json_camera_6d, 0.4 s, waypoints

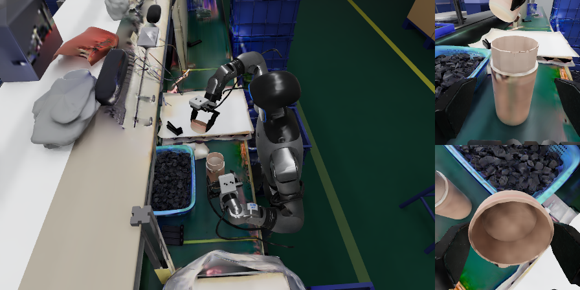R -69 -76 1070, -38 89 25, -78 -45 43, 70. L 9 108 984, -28 -64 71, 96 -21 19, 82. Camera 939, 0 -66 -75
{"right": {"position": [-0.069, -0.076, 1.070], "rotation": [-0.497, 0.032, -0.867, -0.781, -0.452, 0.431], "gripper": 0.070}, "left": {"position": [0.009, 0.108, 0.984], "rotation": [-0.031, -0.734, -0.679, 0.958, -0.215, 0.189], "gripper": 0.082}}

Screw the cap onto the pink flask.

{"right": {"position": [-0.060, -0.058, 1.004], "rotation": [-0.055, -0.196, -0.979, -0.885, -0.444, 0.138], "gripper": 0.030}, "left": {"position": [0.009, 0.108, 0.984], "rotation": [-0.031, -0.734, -0.679, 0.958, -0.215, 0.189], "gripper": 0.082}}
